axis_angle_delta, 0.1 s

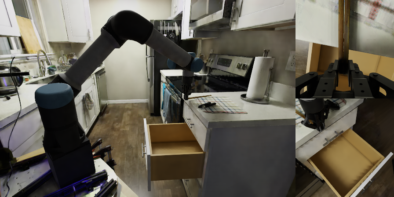R 761 -116 27, 0 1 -100, -55 -84 0, 12. Camera -123 -589 373, 68 65 -34, 69 -72 -1

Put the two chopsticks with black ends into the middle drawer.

position: 0.0 0.0 1.6; rotation: -0.46 -0.89 -0.05 0.1; gripper: 0.0
